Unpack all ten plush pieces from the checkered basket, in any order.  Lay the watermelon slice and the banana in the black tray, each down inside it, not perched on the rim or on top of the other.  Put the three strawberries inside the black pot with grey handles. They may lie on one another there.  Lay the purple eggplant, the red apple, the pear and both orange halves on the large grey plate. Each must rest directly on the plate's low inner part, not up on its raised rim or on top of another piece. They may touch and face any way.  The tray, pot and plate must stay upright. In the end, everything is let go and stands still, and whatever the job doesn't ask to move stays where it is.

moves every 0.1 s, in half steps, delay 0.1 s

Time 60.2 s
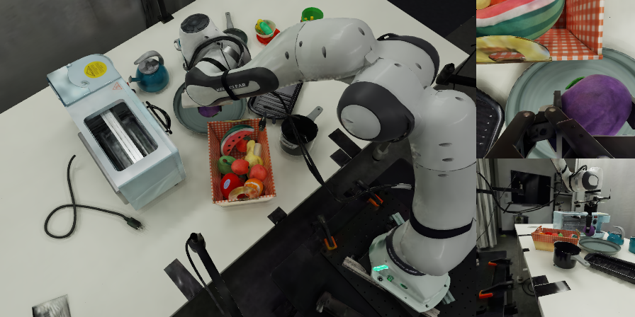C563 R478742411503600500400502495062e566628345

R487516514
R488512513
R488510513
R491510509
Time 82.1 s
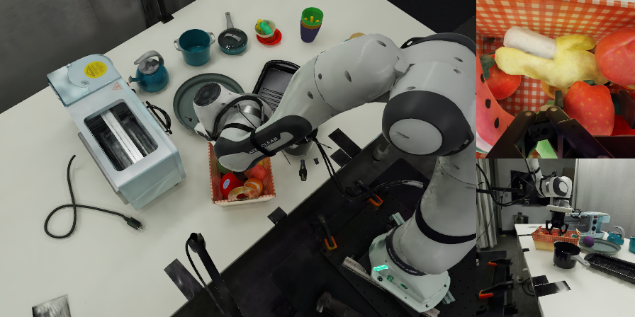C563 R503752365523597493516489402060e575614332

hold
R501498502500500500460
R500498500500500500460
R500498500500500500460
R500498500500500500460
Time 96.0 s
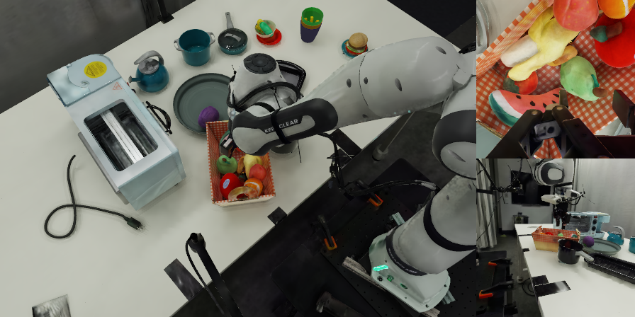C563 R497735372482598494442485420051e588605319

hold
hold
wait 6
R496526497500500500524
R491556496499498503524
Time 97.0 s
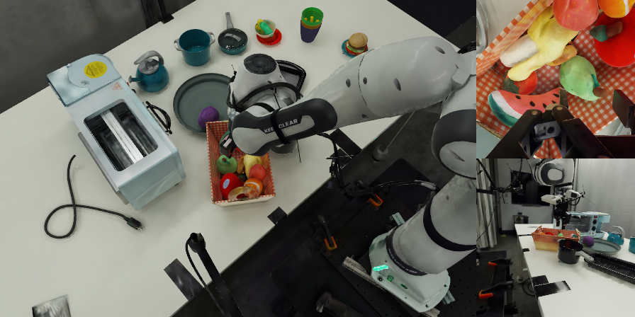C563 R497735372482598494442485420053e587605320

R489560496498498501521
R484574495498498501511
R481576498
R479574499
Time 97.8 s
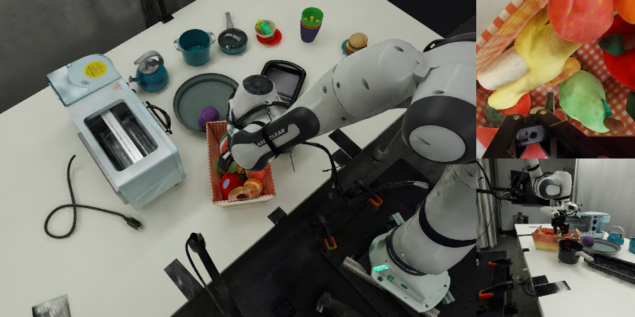C563 R495752369481598493441483421075e580610328

R485532510
R485532510
R486530512
R487530514
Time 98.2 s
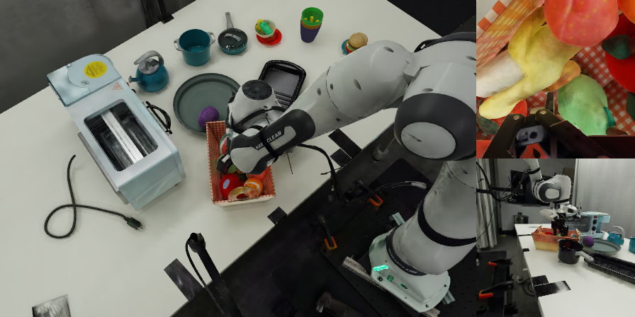C563 R494755369481598493441483421075e578612330

R487530514
R488526513
R491522513
R491516513
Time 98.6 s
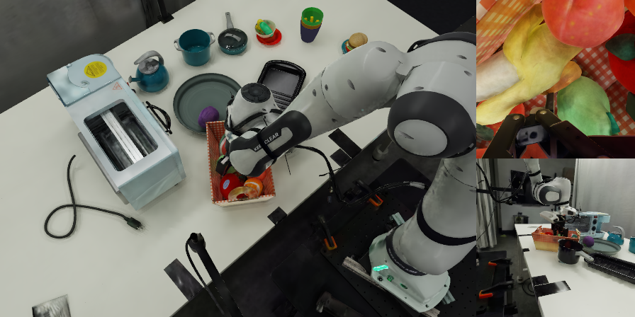C563 R493757369480598493442483421075e577613331

R494512514
R494510514
R494510514
R495508512
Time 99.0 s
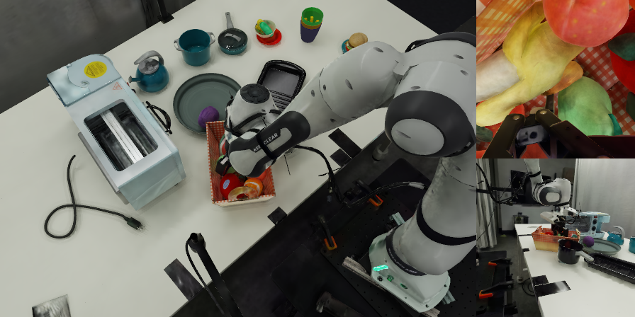C563 R493757370481598494442484420075e576614332

R495508507
R497504504
hold
hold
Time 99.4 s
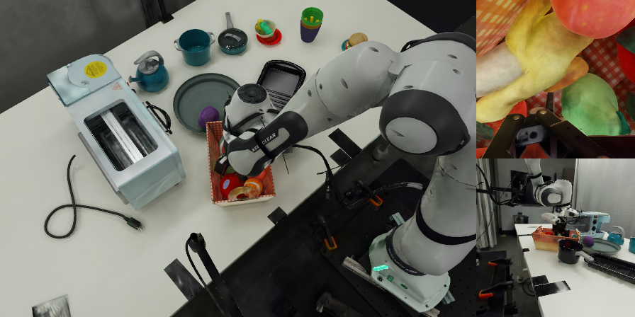C563 R492759371481598494442484420075e575614333

hold
R502496499
R504496498
R504496498
R504498498
R504498498
R504498498
R504498498
R504498498500500500460
R504498498500500500460
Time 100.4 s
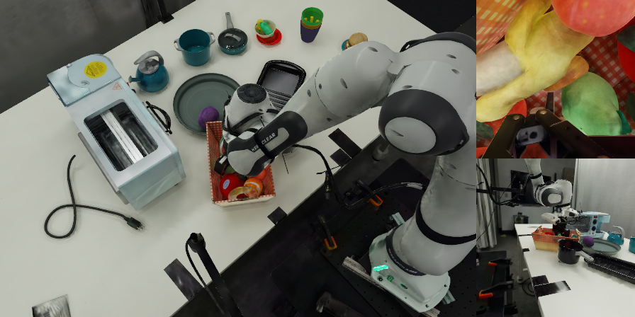C563 R492759371481598494442484420072e575615333

R504498498500500500460
R504498498500500500460
R504498498500500500460
R504498498500500500460
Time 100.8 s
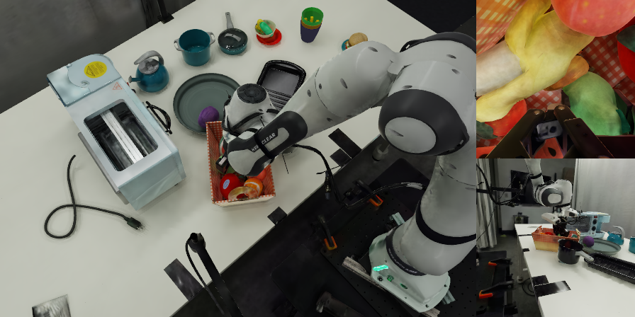C563 R492759371481598494442484420048e575615333

R504498498500500500460
R504498498500500500460
R504498498
hold
hold
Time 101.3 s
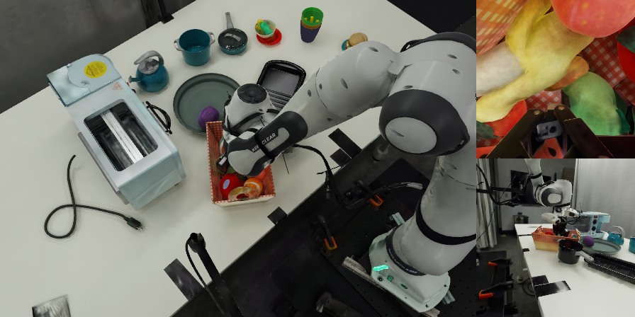C563 R492759371482598494442484420048e575614332

hold
R496458509
R491418518
R492380524
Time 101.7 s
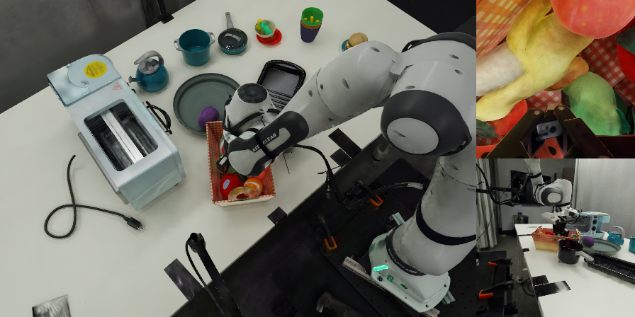C563 R492754372482598494443485420048e578612329

R493356530
R506350529
R515352526
R524372544499496498490
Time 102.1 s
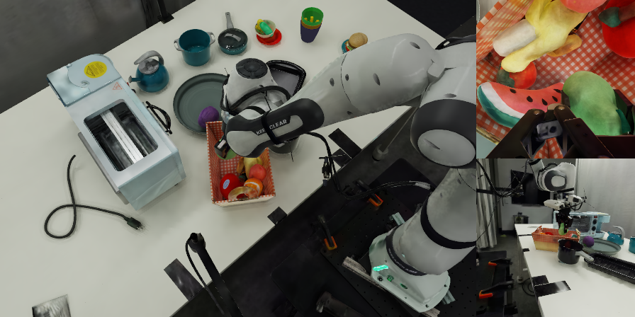C563 R494733376482598496442486420048e586606322

R528388564501490497490
R516424584503480492490
R501454598505472488490
R488478596506470486490
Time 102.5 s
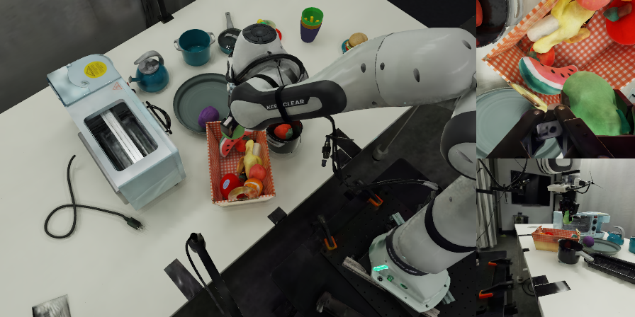C563 R499719386487599498447491416048e590604319

R475500600508468485490
R469516606507466483490
R465524603505468484490
R464540606502474486490
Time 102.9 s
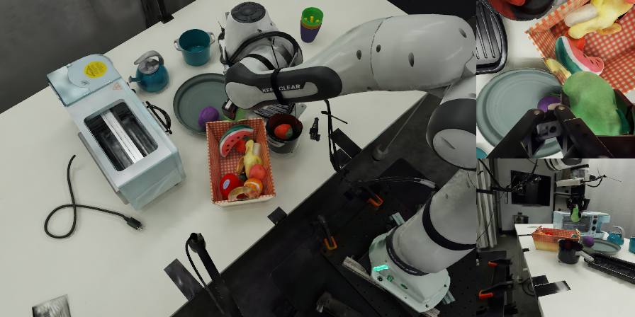C563 R498717396494600501458499409048e587607324

R464552606501478488490
R467558602500482491490
R469568599499486494490
R471574593498490496490
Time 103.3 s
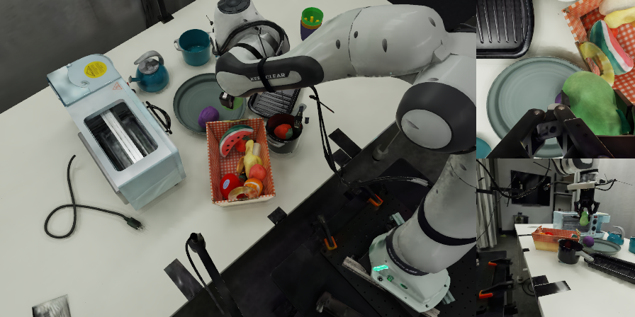C563 R496724410499600502465502406048e581613334

R474574585497494499490
R476560568497494499490
R476556559
R477550552501494502490
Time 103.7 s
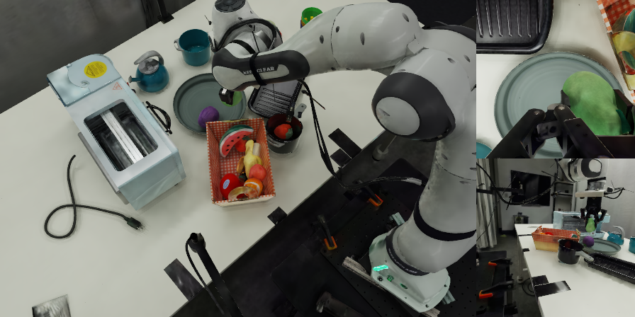C563 R496731417500600501465501406048e577618340

R477548548501494502490
R478546545501494502490
R480542544502494504490
R479538542504494503490
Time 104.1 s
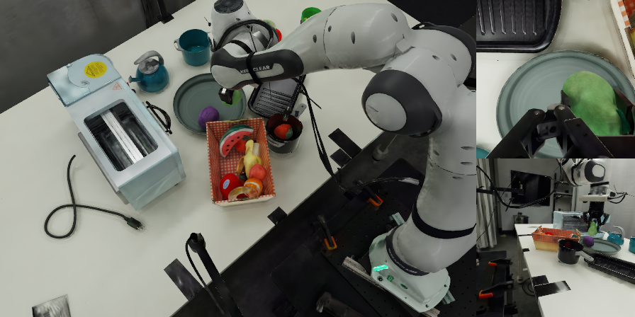C563 R496736420500600500465500406048e575621344

R480536539504494503490
R479534538504496503490
R481534537502496504490
R480534535502496504490
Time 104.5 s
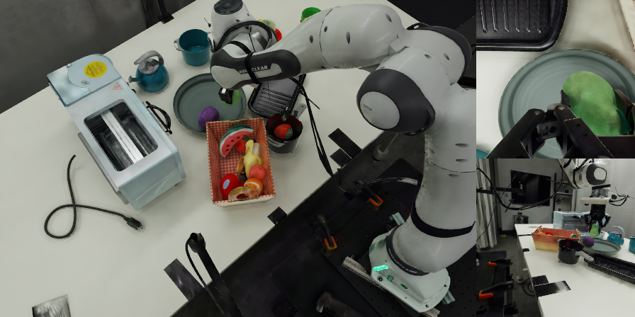C563 R495738422500600500465500406048e574623346

R481530532504494503490
R481526530504494503490
R481522525504494503490
R481518525502494504490
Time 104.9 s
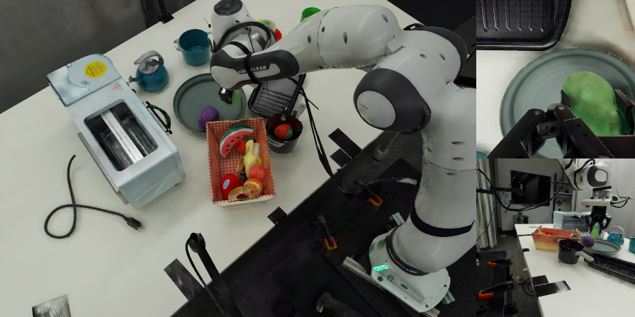C563 R495739423500600500465500406048e574624347

R481518525502494504490
R484518522
R489516514
R494510510
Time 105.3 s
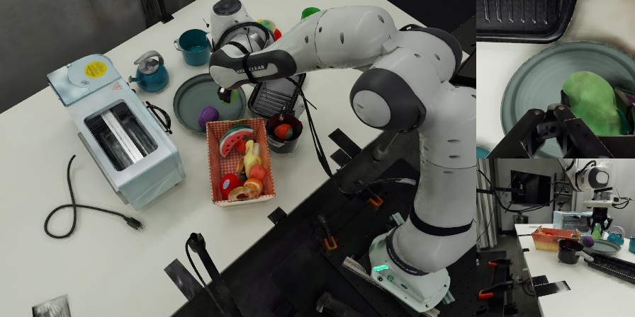C563 R493741425499600501468501405048e573626348

R497502504
R500494500
R503492496
R504494495
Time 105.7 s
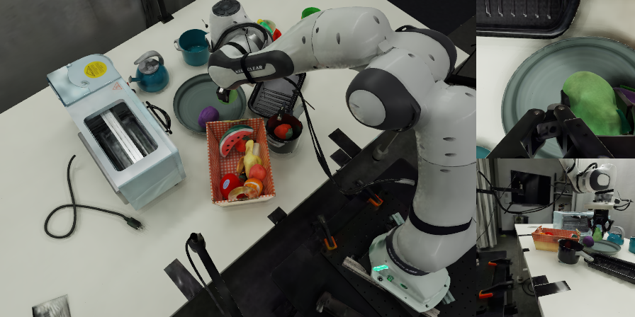C563 R492742426498600501468501405048e572627349

R504496494
R505496493
R505496493
R505496493
R505496493
R505496493
R505518493
R505538493
R504552494
R497546499
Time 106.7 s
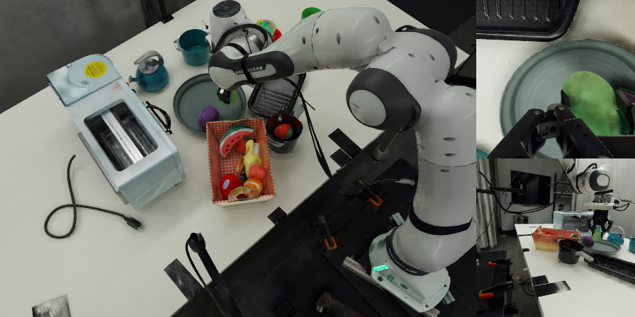C563 R494745425499600500468500405048e572627349

R494546505
R491544509
R492544511
R492542511
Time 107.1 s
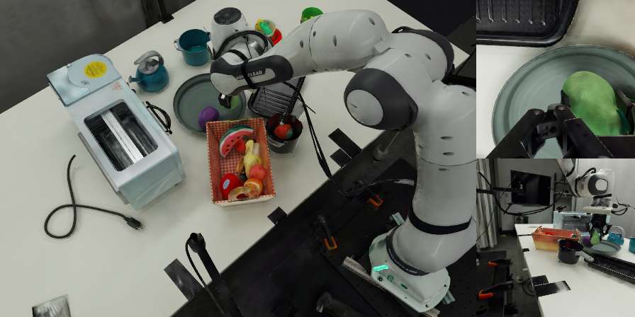C563 R494749424499600500468500405048e571628350

R492540511
R492538511
R492536511
R493534513
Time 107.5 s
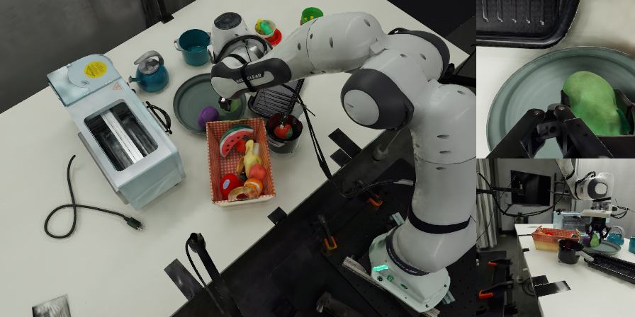C563 R494752424499600500469500405048e571630351

R493528513
R493524513
R492518511
R492516511
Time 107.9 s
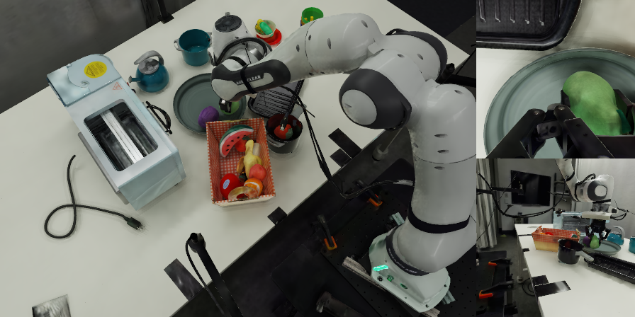C563 R494754424499600500469500405048e570631352

R492514511
R493510508
R492506506
R493500504
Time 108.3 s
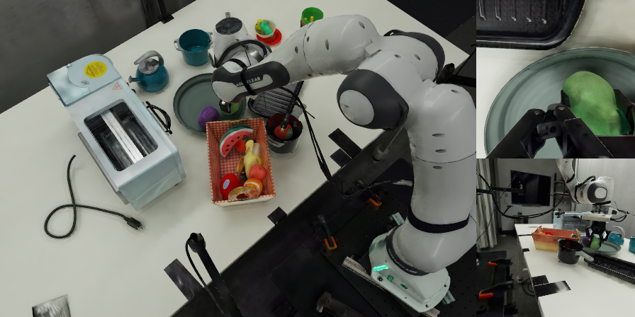C563 R493756425498600501468500405048e569632352

R495498503
R498498501
hold
hold
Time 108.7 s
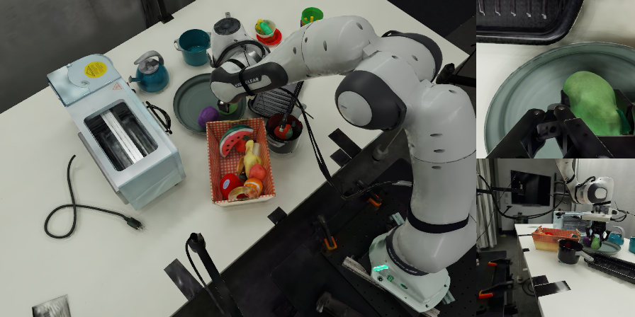C563 R492756426498600502468501405048e569632352

hold
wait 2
R502500499499500498519
R502498499499500498519
R502498499499500498519
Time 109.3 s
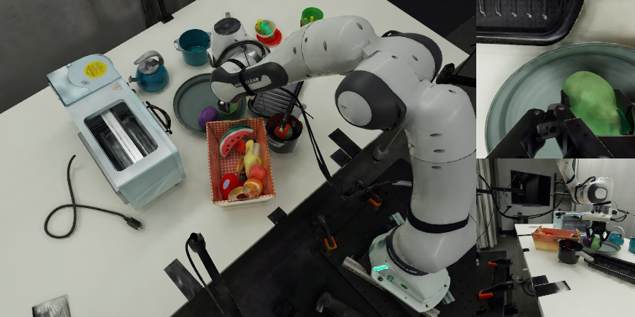C563 R493756426498600502468501405054e569632352

R502498499500500500513
hold
hold
hold
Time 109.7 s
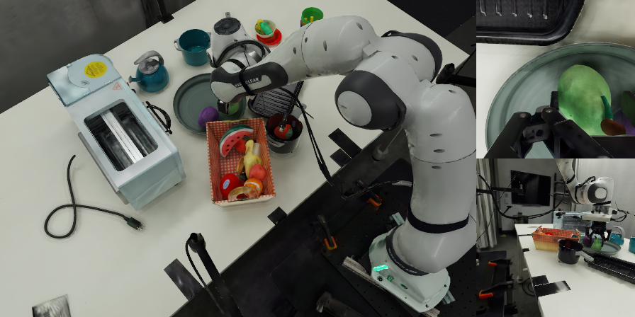C563 R493756426499600502468501405067e569632352

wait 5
R508472489499490498500
R514446479499480498500
R528426472499464498500
R542412468500452500500
R563422466500446500500
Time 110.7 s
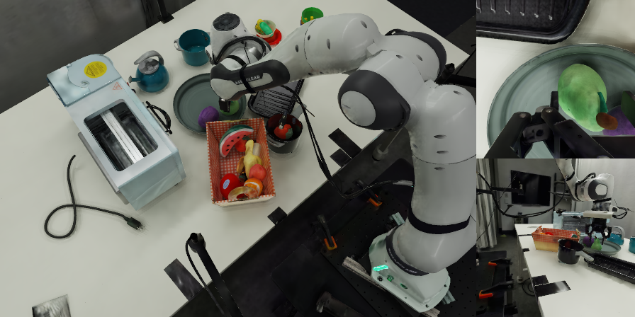C563 R495748425500600502483502402067e572628350

R583434469500442500500
R596452472498440501500
R601464473497440499500
R600470476498440501500
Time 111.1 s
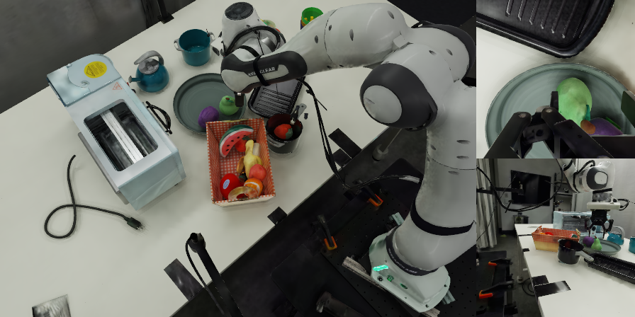C563 R507741424500600501510501401067e579620346

R598472477498438501500
R594474477499438503500
R590474479500438504500
R588476480500440504500
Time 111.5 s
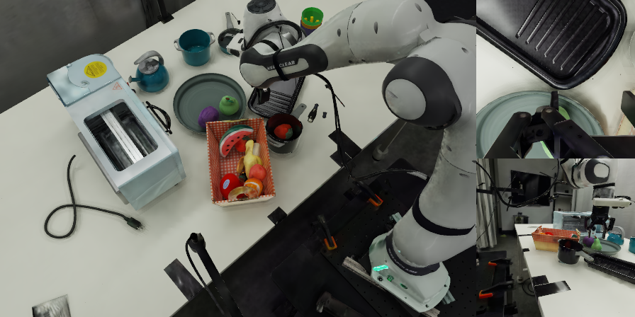C563 R521738424502600500539499408067e586615343

R586478479501440506500
R584482475501440506500
R583486473502440508500
R578492467502446508500
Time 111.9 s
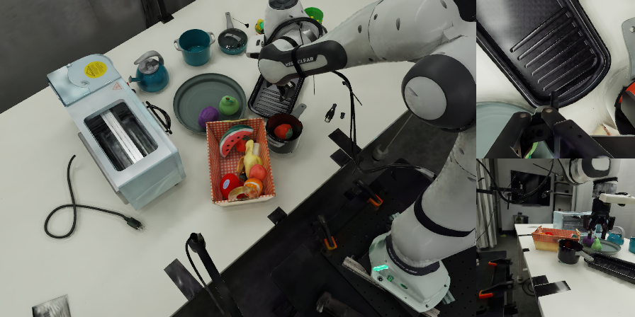C563 R535737423504600500563497423067e592611339

R567494464500454509500
R555496463502462508500
R532496470503474510500
R521498471503484510500
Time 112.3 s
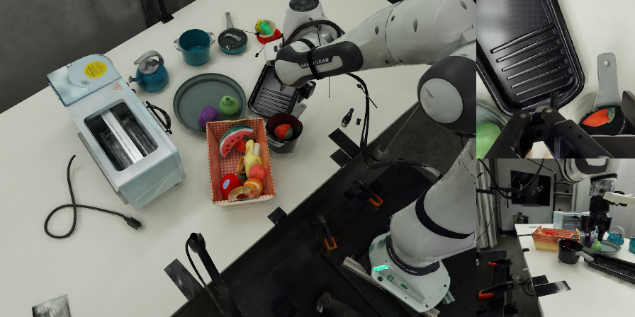C563 R544737420504600499576497435067e595609335

R518500473503490510500
R516502474502494508500
R515500477502496508500
R514500479503496510500
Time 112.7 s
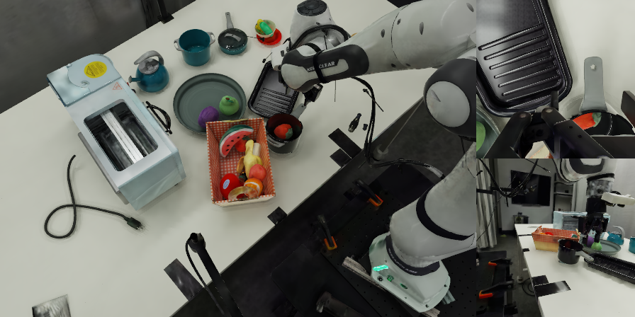C563 R547738418504600499577496436067e596608333

R511500481503496510500
R512500483503496510500
R512498483505496509500
R508498485505496509500
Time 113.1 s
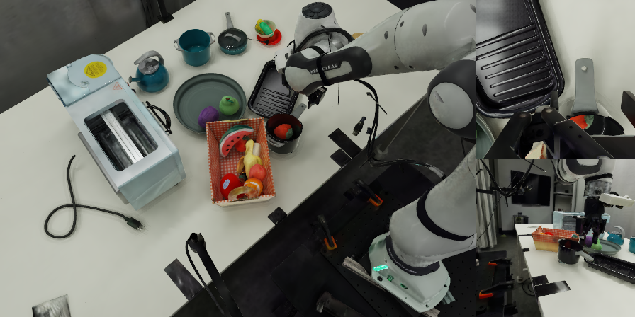C563 R550739416503600499578497437067e597607331

R503496487504498507500
R499494489504498507500
R496494493504498507500
R496494493502498508500
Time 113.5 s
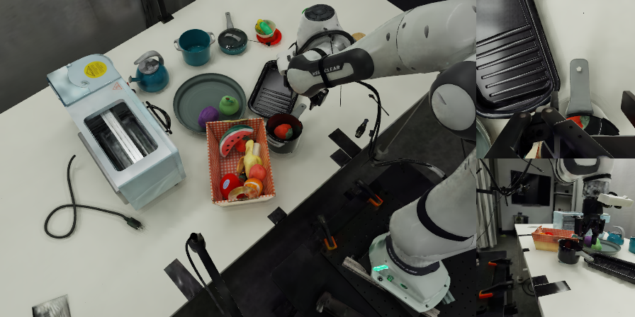C563 R551739416503600499578497437067e597606331

R496494493502498508500
R497494495504498507500
R498496496
R498498496
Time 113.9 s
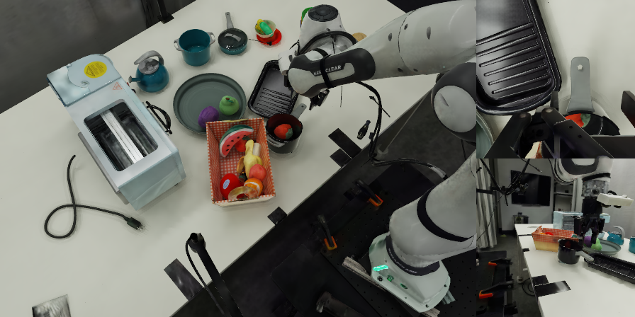C563 R550738415500600501578500438067e598606329

hold
hold
hold
hold
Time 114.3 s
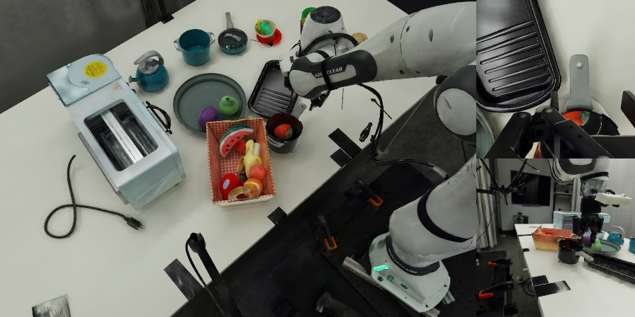C563 R550738414500600501578501438067e598606328

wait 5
R497526504498498501482
R498544505498496501482
R498560505497496499485
R500554504
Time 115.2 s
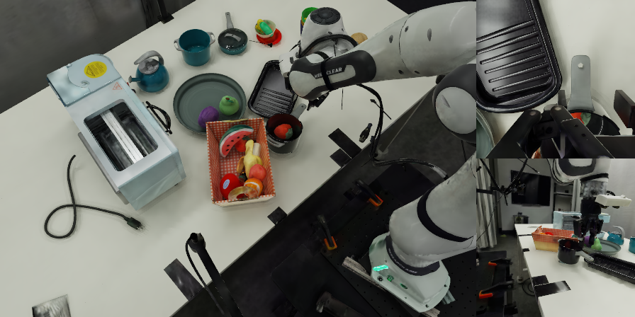C563 R550742414499600500579501439048e597607331

R501552506
R505544509
R505538511
R508534512
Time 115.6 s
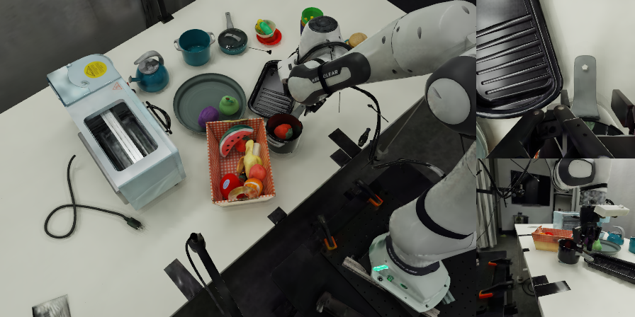C563 R549747414498600499579501439048e597608334

R508532512
R508530512
R508530512
R507530510
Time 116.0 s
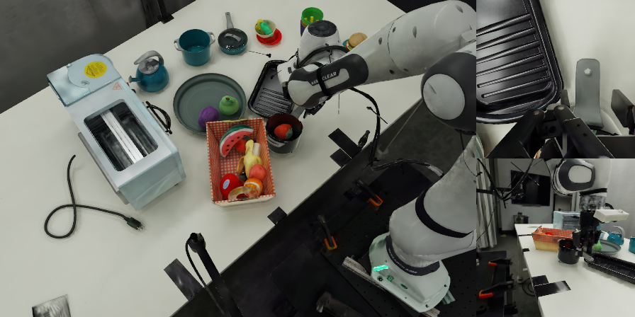C563 R549750414498600499579501439048e596609337

R507526510
R507520510
R507514510
R505510511
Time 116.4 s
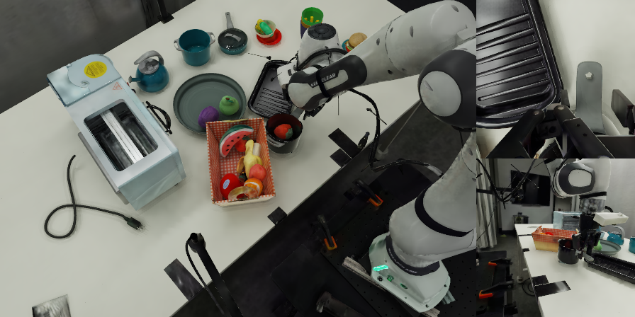C563 R549752414498600499580501440048e596610338

R505510511
R502508508
R499508507
R496504505
